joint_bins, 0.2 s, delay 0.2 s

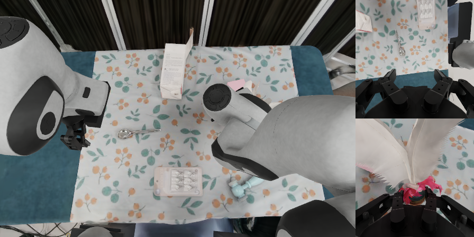R joints 34 11 -21 -145 -48 155 72, 461 -183 77, 19 -34 -92, -86 -50 1, 40. L joints -1 -40 -1 -154 -1 113 45, 325 236 302, -3 -1 -100, -100 3 3, 85. Camera 151 3 858, 36 2 -93, 9 -100 1

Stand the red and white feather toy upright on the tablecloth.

144 134 134 130 102 108 157 0 128 128 128 128 128 128 128 255
